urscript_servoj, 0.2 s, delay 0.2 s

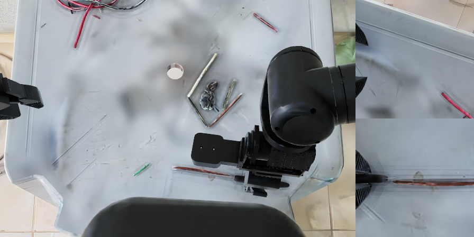R joints -93 -41 116 -132 -107 69 -26, 187 -156 23, -15 -2 -99, 98 -15 -14, 14. L joints -7 87 -20 -125 158 35 57, 315 265 108, 10 -29 -95, 29 -91 31, 41. Camera 138 10 851, 20 -2 -98, -1 -100 2
servoj([-1.6180, -0.7125, 2.0316, -2.3002, -1.8753, 1.2028, -0.4590]) # right
rq_move(218) # right
servoj([-0.1227, 1.5250, -0.3455, -2.1770, 2.7640, 0.6110, 0.9945]) # left
rq_move(143) # left

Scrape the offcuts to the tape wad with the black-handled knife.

servoj([-1.6807, -0.6979, 2.0494, -2.2439, -1.7585, 1.2068, -0.3366]) # right
rq_move(255) # right
rq_move(140) # left
